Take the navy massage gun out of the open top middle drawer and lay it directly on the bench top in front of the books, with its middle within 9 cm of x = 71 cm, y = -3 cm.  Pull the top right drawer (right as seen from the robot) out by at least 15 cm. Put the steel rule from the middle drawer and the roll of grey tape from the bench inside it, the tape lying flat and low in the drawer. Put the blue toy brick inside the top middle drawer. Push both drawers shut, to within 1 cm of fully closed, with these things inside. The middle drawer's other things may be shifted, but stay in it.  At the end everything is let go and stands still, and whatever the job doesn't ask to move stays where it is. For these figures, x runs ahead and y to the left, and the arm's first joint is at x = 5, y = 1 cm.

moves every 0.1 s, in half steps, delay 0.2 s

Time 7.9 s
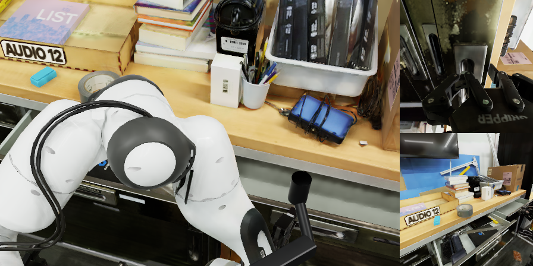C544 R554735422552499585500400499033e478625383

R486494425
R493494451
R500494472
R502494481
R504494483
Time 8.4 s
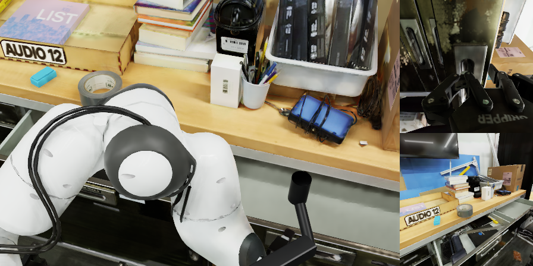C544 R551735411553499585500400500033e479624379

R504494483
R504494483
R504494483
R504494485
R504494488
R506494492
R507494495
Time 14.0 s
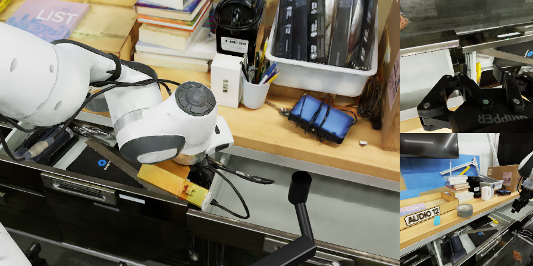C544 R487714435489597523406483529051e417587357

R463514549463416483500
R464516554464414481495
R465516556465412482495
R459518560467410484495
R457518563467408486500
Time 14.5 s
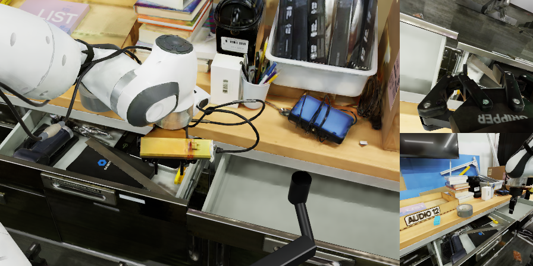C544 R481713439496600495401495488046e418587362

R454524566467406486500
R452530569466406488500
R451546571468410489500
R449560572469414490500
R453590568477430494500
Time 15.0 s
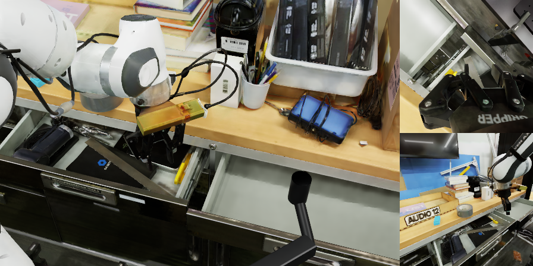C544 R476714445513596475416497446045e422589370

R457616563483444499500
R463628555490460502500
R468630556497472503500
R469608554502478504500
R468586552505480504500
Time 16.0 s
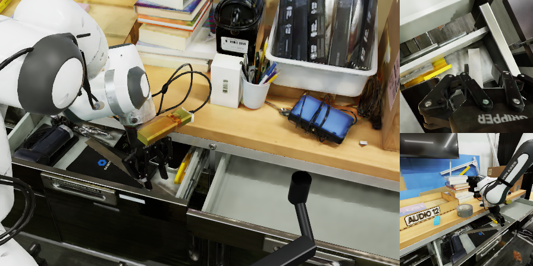C544 R473737450522591465431490428045e435596387

R464522538506480502500
R468520530505484504500
R479516519503488503500
R492510507502494501500
hold
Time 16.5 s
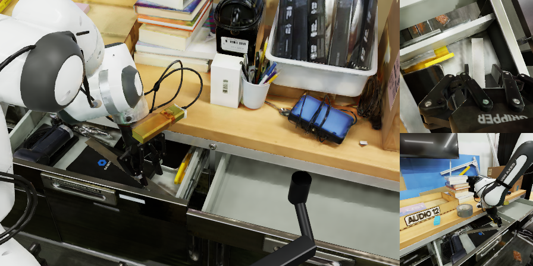C544 R469739455524592470437491423045e434597389

R505498497
R503496497
R500496497
R498496499
R498496499
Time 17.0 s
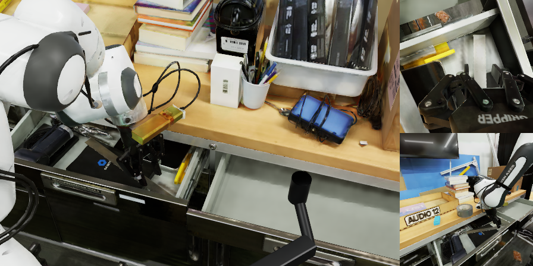C544 R469740455524592470437491422045e435597390

R498496499
R498496499
R498496499
R498496499
R499506494500500500495
R500518490500500500495
R503528487
R505538484
R510544485
R510546485
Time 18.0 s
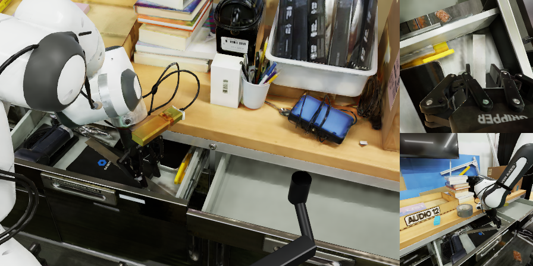C544 R469741454525592470438491422040e435597390

R508536491
R504526495
R501518498501504498461
R502514501501504498461
R503512500501504498463
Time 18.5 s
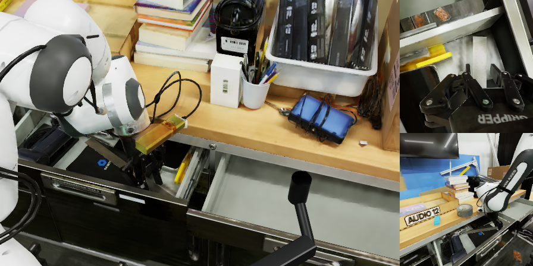C544 R470746452524592470439490421038e437599391

R501512498501504498473
R497500500500502500474
R494488501500502500474
R488470506498500499474
R482452509495498496490
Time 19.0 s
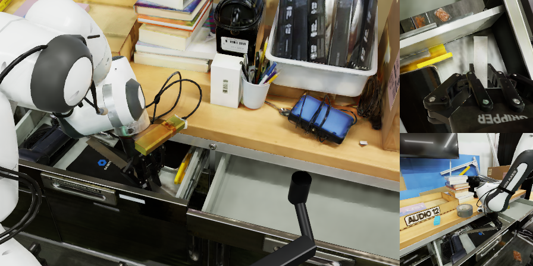C544 R470746453525592471438492422026e436598391

R483422517497482495490
R486394524495468493490
R490382525494458495490
R496380520494454495490
R498402509494462498490
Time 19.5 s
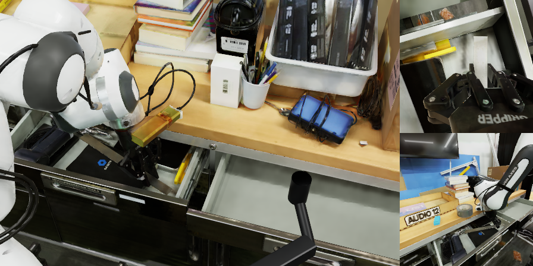C544 R469740456528592473445493417026e434597389

R497424500493470499490
R494452488493480499490
R490468484493488502490
R490478484493492502490
R489480486494494501490
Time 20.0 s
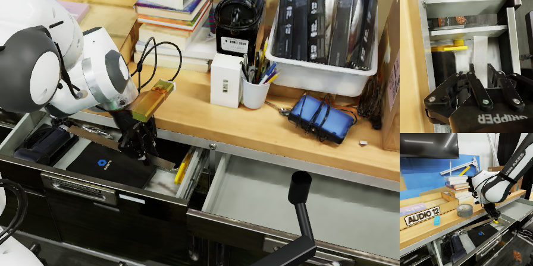C544 R470727460535591479461494408026e428593383

R490478487494496501490
R490478487494496501490
R490478490
R492484491
R494490495
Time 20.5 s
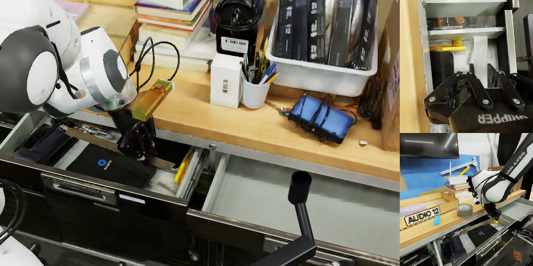C544 R469726459535591478463492407026e427592382

R498498496
hold
R500504500
R502504501
R502504504
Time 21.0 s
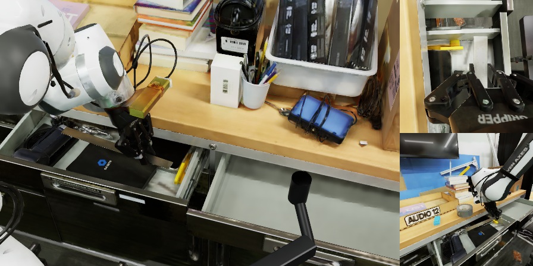C544 R468724458535591477464491407026e426591380

R502504504
R502504504
R502504504
R502504504
R502504504
R517502498
R531502494
R572502481
R606502470500498500490
R644502462
R665500458504494498490
R673502458504492498490
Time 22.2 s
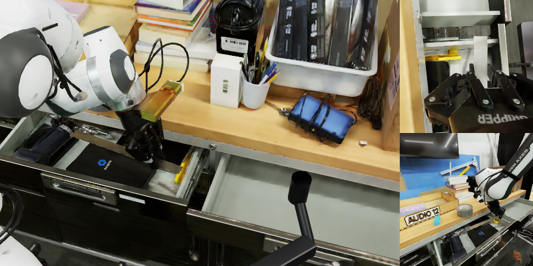C544 R477724454534591475462489408026e428592379

R674502460503492497490
R674504463503492497490
R673506468503492497490
R676508467503490497490
R677508466501490496490
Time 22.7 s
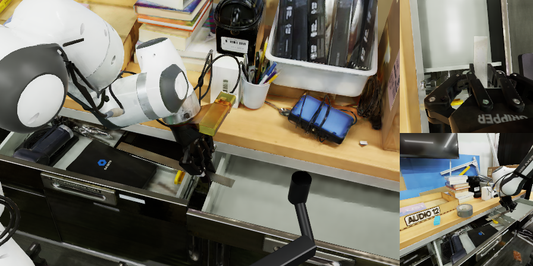C544 R512723441535591477464490407026e436593378

R679508467501492496490
R680508465501492496490
R681510467501492496490
R683510468500492497490
R675520472501492498490
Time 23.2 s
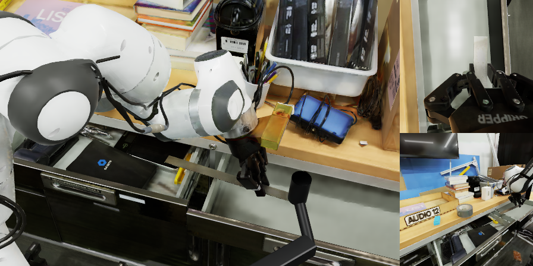C544 R543723431537590477466490406026e447598380

R667528475501492498490
R635558486504494498490
R605584495504494498490
R565610506
R536622513
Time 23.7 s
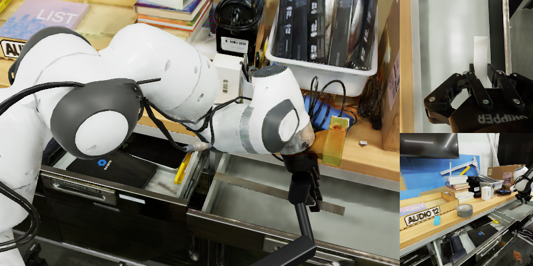C544 R569727422538590478468490406026e460607383

R522608518
R517588517
R517560517
R517540514501500493490
R516522513501500493490
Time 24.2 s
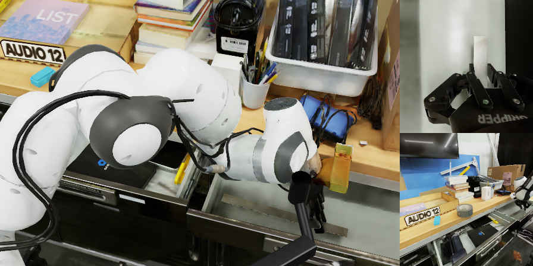C544 R572746423536591479470490405026e468616387

R514510511501500493490
R514504511501500493490
R514502509502500494490
R512504507
R511506506
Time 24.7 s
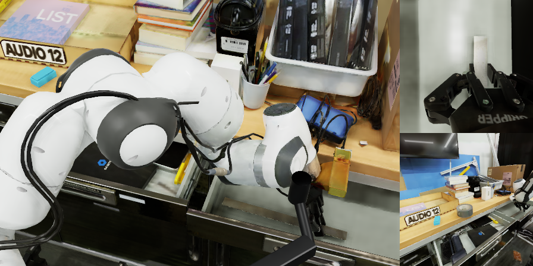C544 R572748423536591479470490405026e470618389

R509506505
R506506505
R505504504
hold
hold
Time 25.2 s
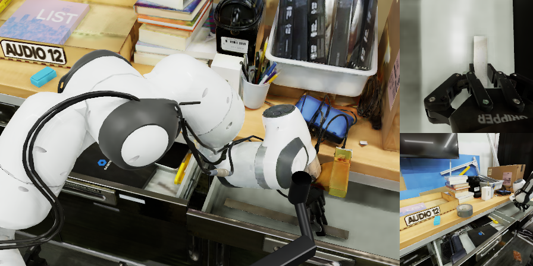C544 R574749424538590480470492405026e470619389

hold
hold
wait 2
R497498500500500500518
R497498500500500500518
R497498500500500500518
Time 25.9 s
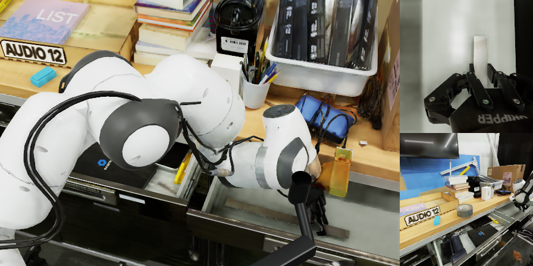C544 R574749424539590480470492405026e470619390

R497498500500500500511
R498482499
R498466499
R476432504502506501500
R453402511503512503500
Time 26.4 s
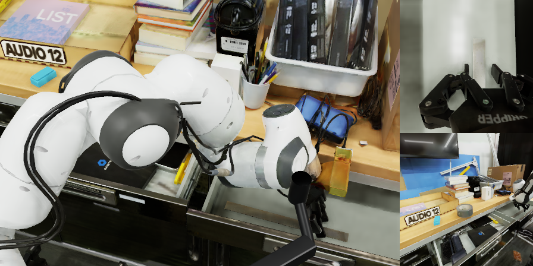C544 R574748425539590480470492405044e469618389

R411386521503524505500
R371382529507532508500
R336398540510538510500
R314414545511542512500
R305430548513544513500
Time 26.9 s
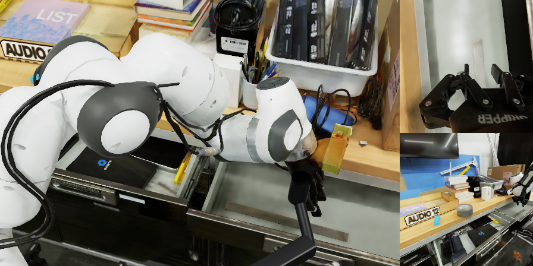C544 R566731432538590479458497409044e460610388

R300440550513546513500
R303446549514546511500
R308446550514548511500
R310446550514548511500
R312444551514548511500
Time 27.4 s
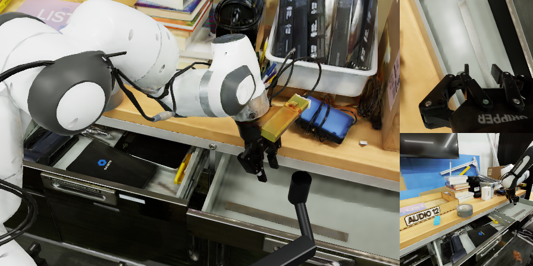C544 R538720445530593479437502422044e446600386

R313442550512548510505
R315442551512548510505
R315444551512548510505
R318444551512548510500
R319446552512548510500
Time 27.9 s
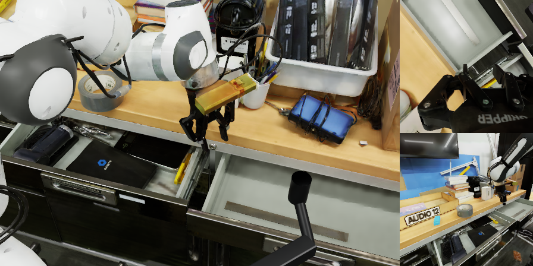C544 R503710461520596481415507448050e433594382

R324446553512548510500
R325448557512548510500
R327450561512548510500
R331452566512548510500
R334454574512550510500
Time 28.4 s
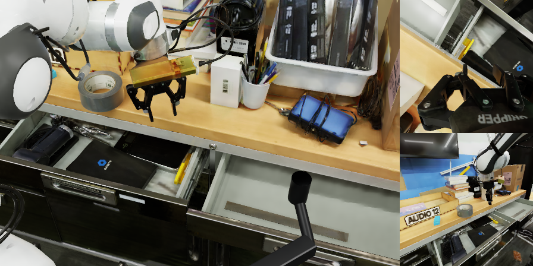C544 R475702475512598487404508474050e426591379

R338458583512554510500
R343462589511556512500
R351472593511554512500
R358484596508550512500
R383504588506538512500
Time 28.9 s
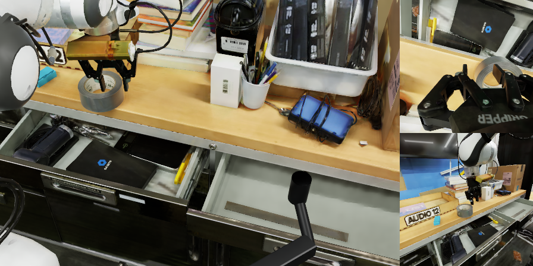C544 R443693493506600497401506512050e422591381

R402518580502526510500
R431526563501514508500
R453526549499508507500
R472518531498504506500
R483510517
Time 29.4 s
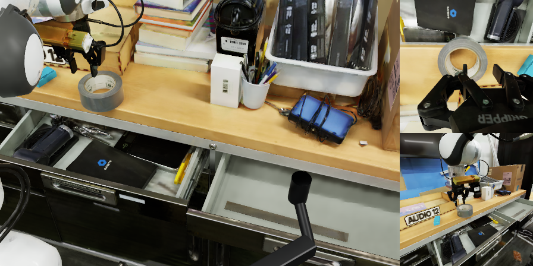C544 R426694505502600500405502530050e421594388

R487502510
R488500506
R487498503
R487500503
R487502500
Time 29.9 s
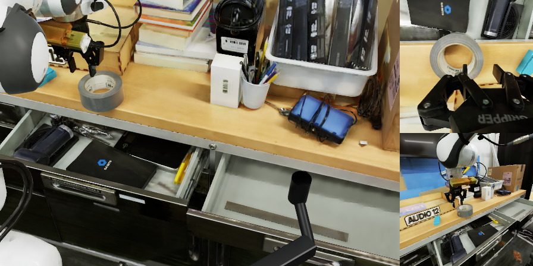C544 R425695508502600500405501531050e421595391

R491502498
R493500497
R498500496
R501498496
R503498497
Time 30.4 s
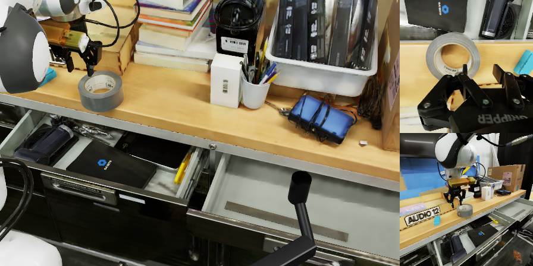C544 R423696508501600500405501531050e421596391

hold
hold
hold
hold
hold
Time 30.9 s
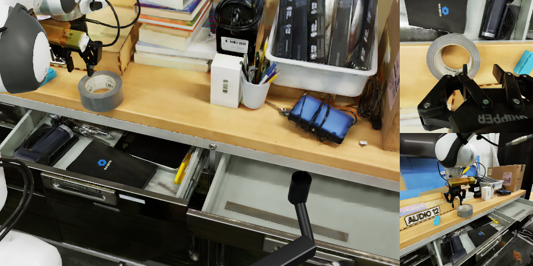C544 R424695508500600499405500531050e421596392

R502510494
R506518492
R506536492
R503552493
R502562494
R501566498
R503558500506498499500
R506546499507498498500
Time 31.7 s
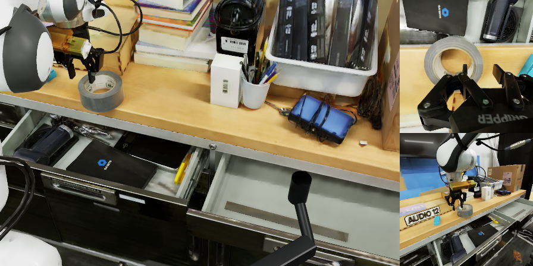C544 R424703507499600497405500531050e422597394

R507528501505498497500
R508516499505498497500
R508508499505498497460
R507504501507498495460
R508504499505498497460
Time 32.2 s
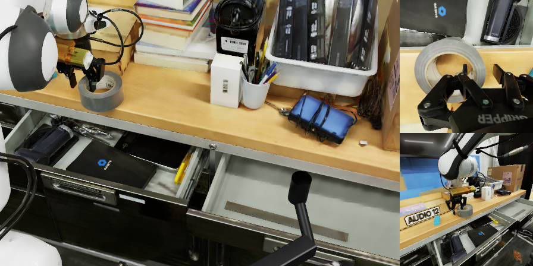C544 R423708507499600497405500531048e422598396

R508504499505498497463
R507504498505498497472
R505504497504498495478
R507490495504498495479
R505478494503500497479
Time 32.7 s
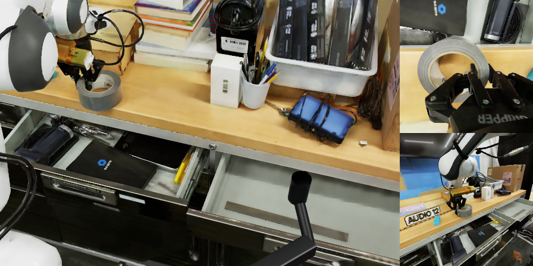C544 R424708507499600499405499530022e422598395

R503456487
R499434479
R496430476
R493436471
R491452472
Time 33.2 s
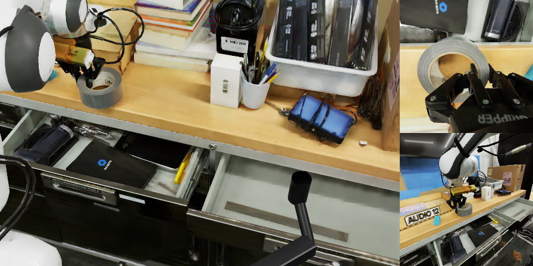C544 R424704507500600501405500530022e422597393

R490468477
R492480481
R493484484
R493484487
R493482489
